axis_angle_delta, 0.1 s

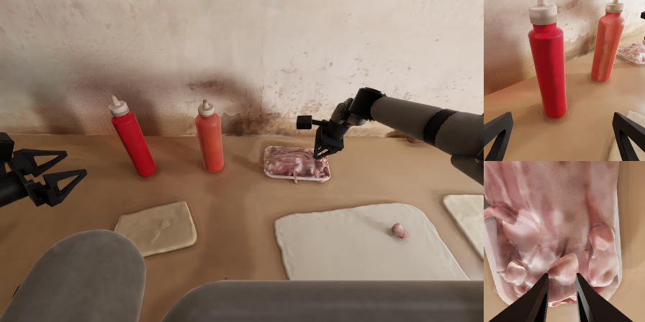R 604 -174 50, 5 26 -96, 97 -23 -1, 24. L 431 446 184, 77 -60 -21, -62 -79 -1, 89. Base. Camera 65 61 573, 70 0 -72, 0 -100 0

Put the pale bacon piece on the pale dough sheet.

right position: -1.9 1.0 4.0; rotation: 0.23 -0.97 -0.02 1.3; gripper: 1.9
left position: 0.0 0.0 0.0; rotation: 0.20 -0.33 0.92 0.1; gripper: 8.9
base: 0.0 0.0 0.0
